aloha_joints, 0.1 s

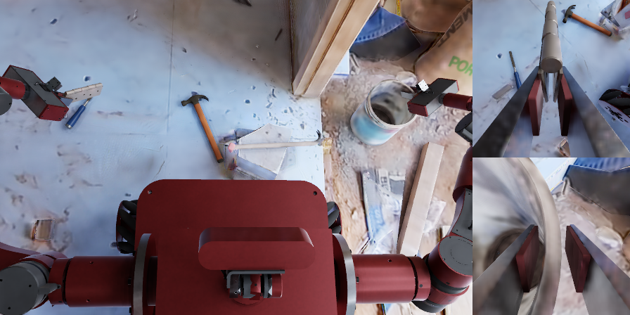R joints -27 57 -69 -24 -129 45 -114, 635 -647 150, 50 39 -77, 61 -79 0, 24. L joints -11 21 14 -110 -99 60 6, 481 474 391, 25 -35 -90, -71 -70 8, 11. Camera 21 61 1479, 26 -6 -96, -1 -100 6
[-0.191, 0.372, 0.250, -1.915, -1.733, 1.054, 0.101, 0.12, -0.466, 1.000, -1.211, -0.424, -2.250, 0.791, -1.983, 0.26]

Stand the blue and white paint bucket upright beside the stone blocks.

[-0.191, 0.372, 0.250, -1.915, -1.733, 1.054, 0.101, 0.00, -0.467, 1.000, -1.211, -0.423, -2.251, 0.791, -1.984, 0.00]
